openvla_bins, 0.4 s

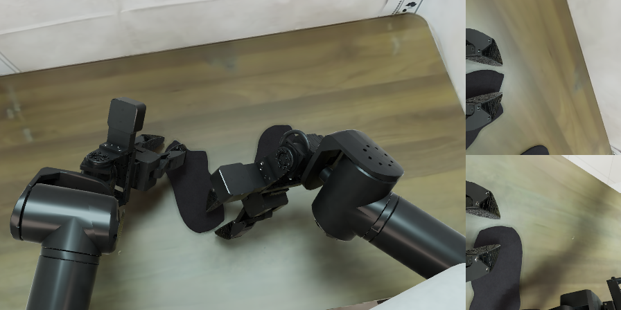R -32 119 869, -56 46 69, -37 -88 29, 38. L -122 -21 932, 34 -29 89, 91 33 -24, 38. Camera 880, 0 -40 -92

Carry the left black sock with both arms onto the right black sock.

126 134 139 128 128 126 104 127 133 139 128 128 128 104
